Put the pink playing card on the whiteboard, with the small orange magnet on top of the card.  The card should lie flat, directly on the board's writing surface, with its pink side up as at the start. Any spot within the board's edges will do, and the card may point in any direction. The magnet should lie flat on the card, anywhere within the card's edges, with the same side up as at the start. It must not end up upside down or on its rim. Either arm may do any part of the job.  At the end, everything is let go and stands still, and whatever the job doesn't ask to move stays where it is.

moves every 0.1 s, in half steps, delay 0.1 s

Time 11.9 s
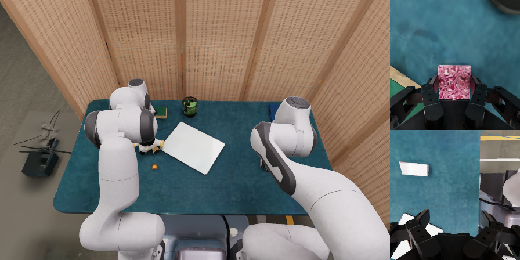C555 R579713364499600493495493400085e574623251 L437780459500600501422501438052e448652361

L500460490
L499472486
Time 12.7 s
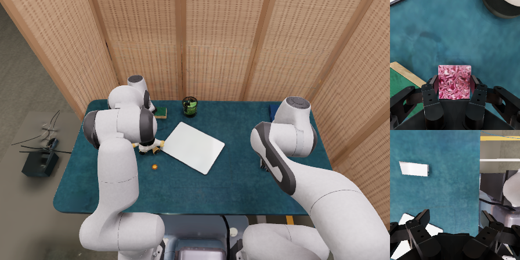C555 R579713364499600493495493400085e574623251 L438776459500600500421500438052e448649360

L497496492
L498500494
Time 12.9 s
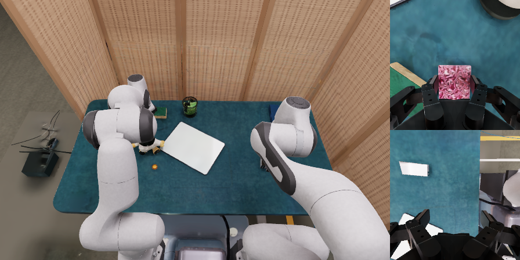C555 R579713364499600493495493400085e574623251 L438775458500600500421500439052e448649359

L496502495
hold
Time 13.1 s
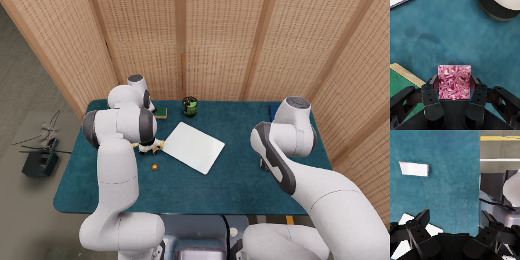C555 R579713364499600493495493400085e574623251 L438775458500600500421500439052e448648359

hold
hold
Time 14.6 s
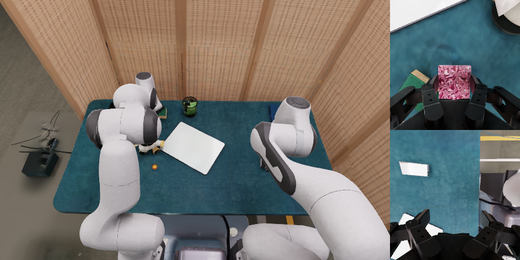C555 R579713364499600493495493400085e574623251 L450769458499600501421500439052e453645356

L641490428
L633496421
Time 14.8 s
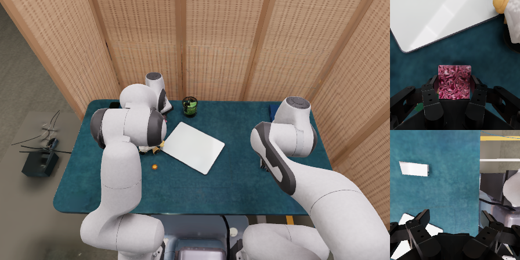C555 R579713364499600493495493400085e574623251 L462768455499600501421500439052e457643354

L624502413
L621508408
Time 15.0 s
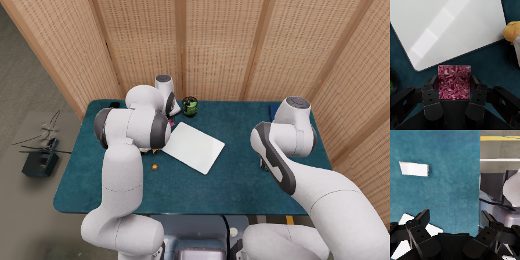C555 R579713364499600493495493400085e574623251 L473768450499600500421499439052e461641352

L616514401
L612518396
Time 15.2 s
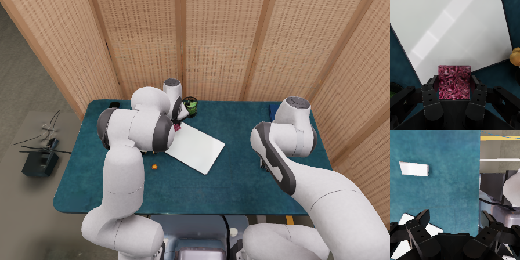C555 R579713364499600493495493400085e574623251 L483769443499600500421499439052e464639349

L604524392
L596528391
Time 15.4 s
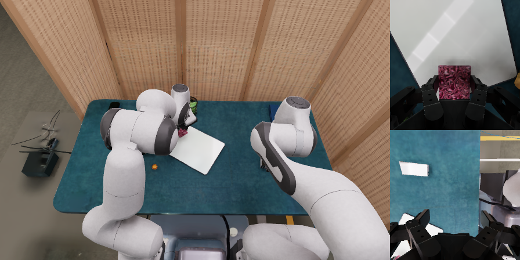C555 R579713364499600493495493400085e574623251 L492771436499600500421499439052e467637346

L577534403
L562538416
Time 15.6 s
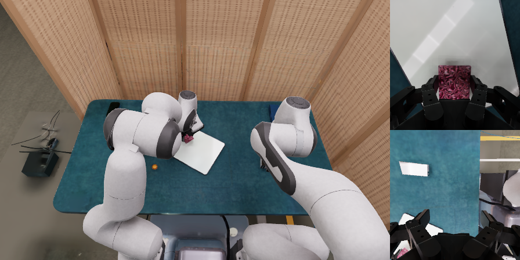C555 R579713364499600493495493400085e574623251 L500773428499600499421499439052e469636344

L540534440
L525530459
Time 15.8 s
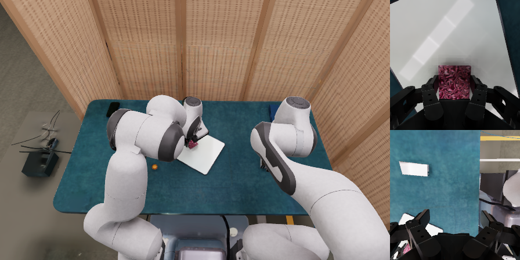C555 R579713364499600493495493400085e574623251 L505776422499600499421499439052e471636343

L512520479
L506512491
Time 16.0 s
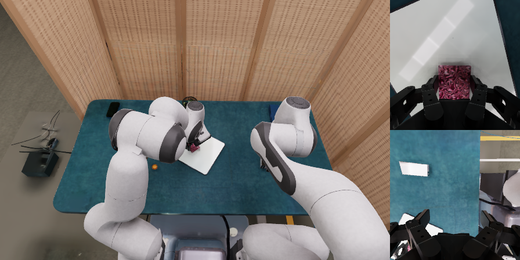C555 R579713364499600493495493400085e574623251 L506778419499600500421499439052e472636343

L504508499
L506506501
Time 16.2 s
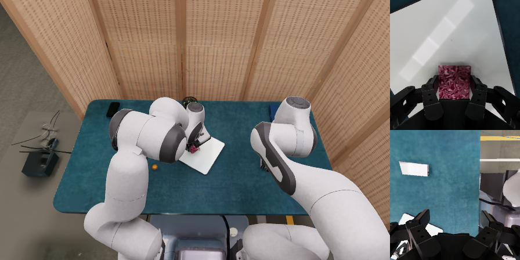C555 R579713364499600493495493400085e574623251 L506779418499600500421499439052e473636342

L506504501
L504506499
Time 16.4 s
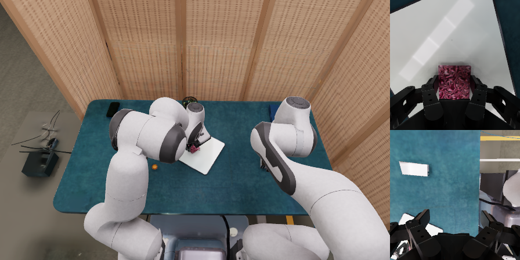C555 R579713364499600493495493400085e574623251 L506779418499600500421499439052e473636342

L503506500
L500506500
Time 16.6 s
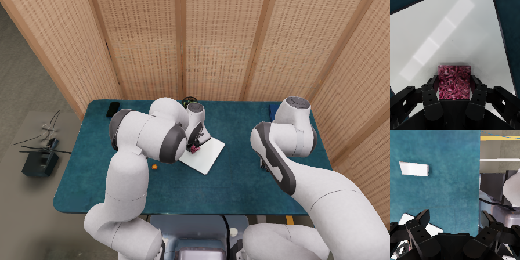C555 R579713364499600493495493400085e574623251 L507779418499600500421499439052e473636342

L498504501
L498504501
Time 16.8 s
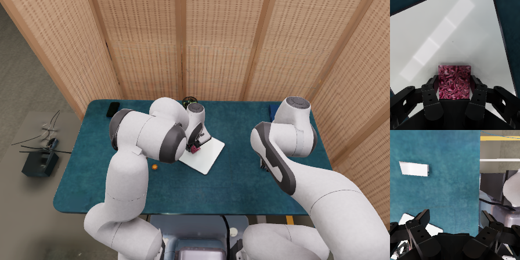C555 R579713364499600493495493400085e574623251 L507779418499600500421499439052e472636343

hold
hold
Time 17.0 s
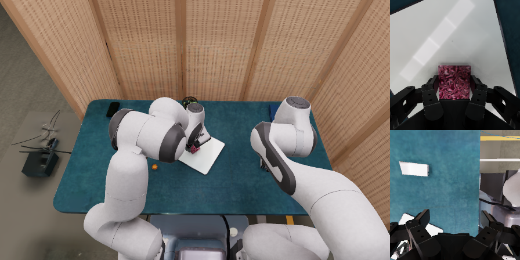C555 R579713364499600493495493400085e574623251 L507779418499600500421499439052e472636343

hold
hold
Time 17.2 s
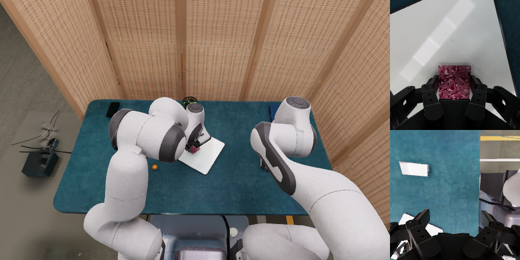C555 R579713364499600493495493400085e574623251 L507779418499600500421499439052e472636343

hold
L501498502500500500520
L501498502500500500520
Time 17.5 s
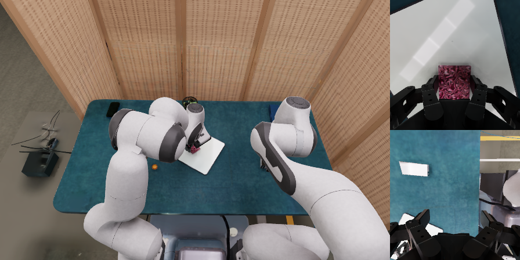C555 R579713364499600493495493400085e574623251 L507779418499600500421499439052e472636343

L501496502500500500520
L501494502500500500513
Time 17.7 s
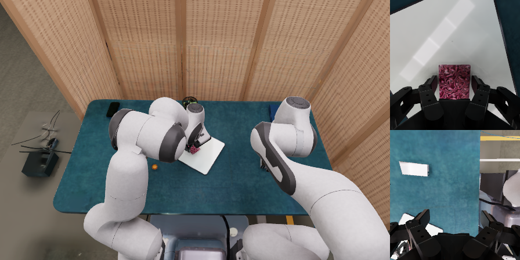C555 R579713364499600493495493400085e574623251 L507779418499600500421499439063e472636343

L501482502
L501472502
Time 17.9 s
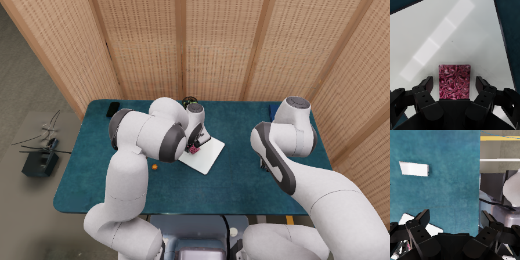C555 R579713364499600493495493400085e574623251 L507779418499600500421499439072e472636343

L480452490
L460436477
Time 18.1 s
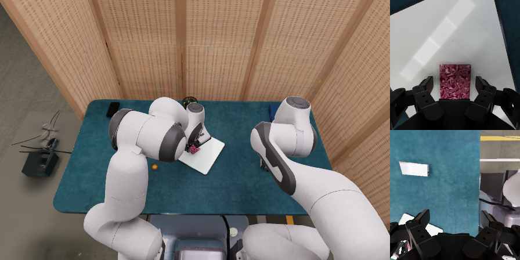C555 R579713364499600493495493400085e574623251 L507779419500600500421500439072e472636343

L424432454498500501476
L394434432497500500476
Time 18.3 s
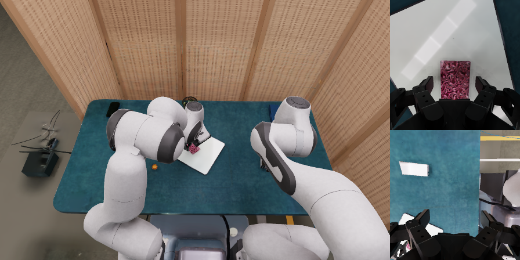C555 R579713364499600493495493400085e574623251 L505776419500600501422501438070e471634341

L374446414496502501479
L367456405496504501489
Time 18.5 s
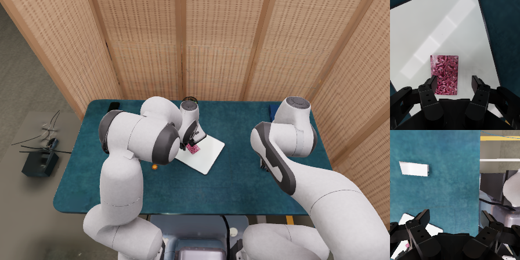C555 R579713364499600493495493400085e574623251 L498772416500600501422500437054e467630337

L368470403
L372480405
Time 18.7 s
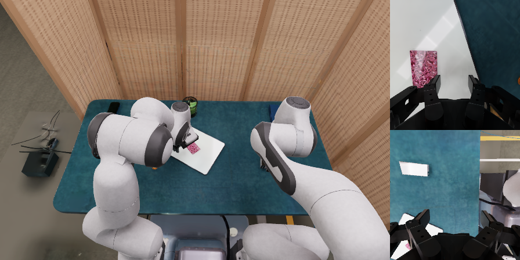C555 R579713364499600493495493400085e574623251 L488770411499600500422499437048e463627333

L375492409
L378500409
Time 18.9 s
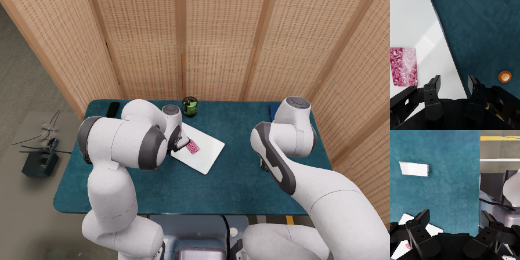C555 R579713364499600493495493400085e574623251 L479770405499600499422498438048e459624329

L388512416
L397522422
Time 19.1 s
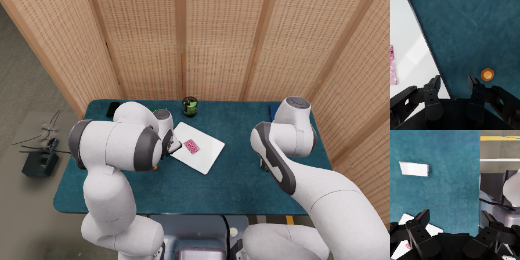C555 R579713364499600493495493400085e574623251 L469771399498600499422498438048e457622326

L422528438
L441532451
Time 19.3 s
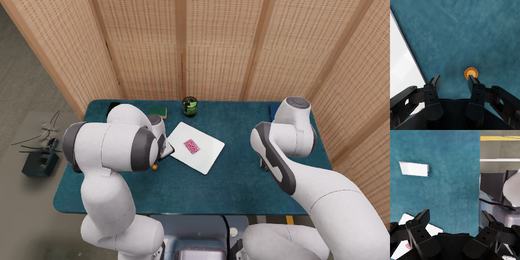C555 R579713364499600493495493400085e574623251 L461773394498600499422498438048e455622325

L467520469
L485512484
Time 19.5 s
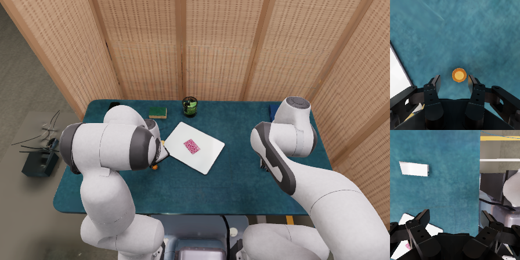C555 R579713364499600493495493400085e574623251 L457776391499600499422499438048e453622325

L496506491
L499502496
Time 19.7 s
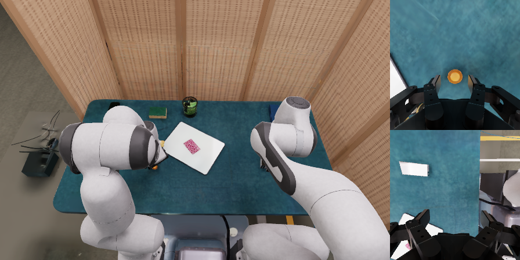C555 R579713364499600493495493400085e574623251 L456776390499600500422499438048e453622325

L499502496
L498502494
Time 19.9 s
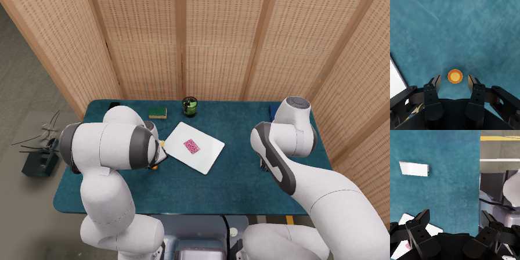C555 R579713364499600493495493400085e574623251 L456776390499600500421499438048e453622326

L498502494
L499502496
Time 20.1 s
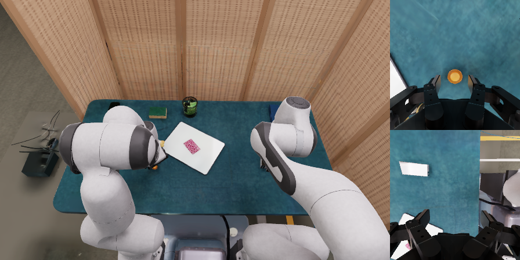C555 R579713364499600493495493400085e574623251 L456776390499600500421499438048e453622326

hold
hold
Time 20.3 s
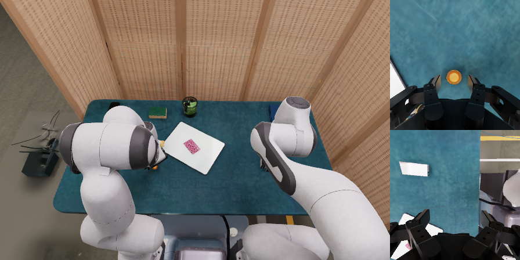C555 R579713364499600493495493400085e574623251 L456777390500600500421499439048e453622326

hold
hold
